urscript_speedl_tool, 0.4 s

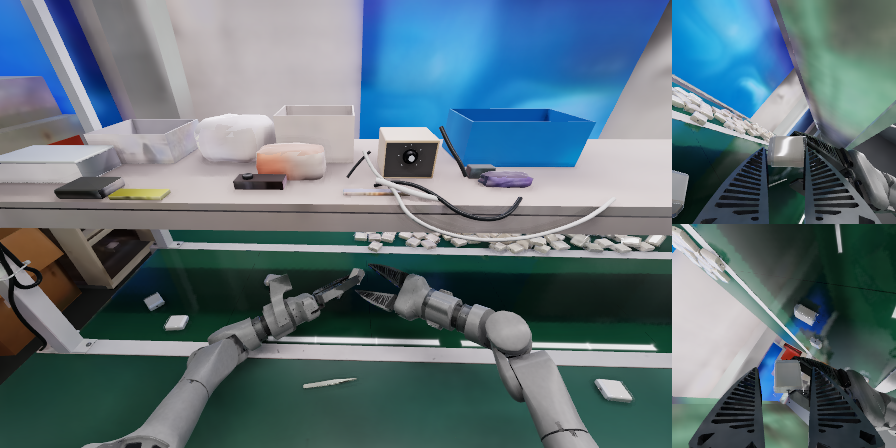R 81 523 534, -71 21 67, -48 54 -69, 68. L 34 530 540, 86 -14 48, 30 -64 -71, 48. Base. Camera 658, 0 54 84, 100 1 0

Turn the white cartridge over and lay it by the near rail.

speedl(in_tool([0.000, -0.001, 0.033, 0.01, 0.01, 0.01]), a=5) # right
rq_move(146) # right
speedl(in_tool([-0.008, -0.001, 0.001, 0.00, -0.02, 0.00]), a=5) # left
rq_move(165) # left
set_base([0.000, 0.000, 0.000])
